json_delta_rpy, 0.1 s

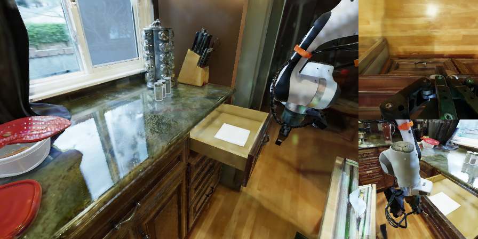R 306 -139 -113, 11 3 -99, -16 99 1, 0. Camera 205 604 338, 61 -63 -48, -72 -69 0

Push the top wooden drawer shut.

{"arm": {"position": {"x": 5.9, "y": 0.8, "z": -0.2}}}
